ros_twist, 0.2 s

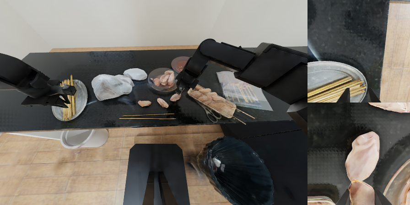R 528 -130 82, 3 10 -99, 59 80 10, 24. L 391 396 161, -2 0 -100, -100 -4 2, 17. Base. Camera 218 25 478, 50 0 -87, 0 -100 0

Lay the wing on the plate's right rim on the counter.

right_twist: {linear: {x: -0.074, y: 0.027, z: 0.008}, angular: {x: 0.24, y: -0.16, z: -0.44}}
right_gripper: {position: 0.019}
left_twist: {linear: {x: 0.000, y: 0.000, z: 0.000}, angular: {x: 0.00, y: 0.00, z: 0.00}}
left_gripper: {position: 0.018}
cmd_vel: {linear: {x: 0.000, y: 0.000}, angular: {z: 0.00}}
